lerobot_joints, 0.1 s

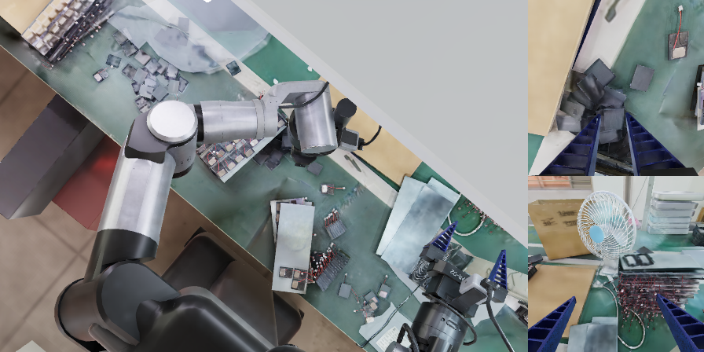R joints 10 -20 5 -136 -9 41 -81, 442 -221 240, 96 14 -25, 15 -99 2, 103. L joints -58 40 -58 -73 71 78 106, 381 148 28, -9 -12 -99, -85 -51 14, 34. Camera 264 170 1228, 1 0 -100, 64 -77 0
{"right_j1.pos": 9.8, "right_j2.pos": -20.1, "right_j3.pos": 4.6, "right_j4.pos": -135.8, "right_j5.pos": -9.4, "right_j6.pos": 40.7, "right_j7.pos": -81.2, "right_grip.pos": 100, "left_j1.pos": -58.3, "left_j2.pos": 39.5, "left_j3.pos": -58.4, "left_j4.pos": -73.5, "left_j5.pos": 70.8, "left_j6.pos": 77.7, "left_j7.pos": 106.0, "left_grip.pos": 32}

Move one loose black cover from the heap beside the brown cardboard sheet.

{"right_j1.pos": 9.8, "right_j2.pos": -20.1, "right_j3.pos": 4.6, "right_j4.pos": -135.8, "right_j5.pos": -9.4, "right_j6.pos": 40.7, "right_j7.pos": -81.2, "right_grip.pos": 100, "left_j1.pos": -58.2, "left_j2.pos": 39.4, "left_j3.pos": -58.4, "left_j4.pos": -73.5, "left_j5.pos": 70.7, "left_j6.pos": 77.5, "left_j7.pos": 106.1, "left_grip.pos": 30}
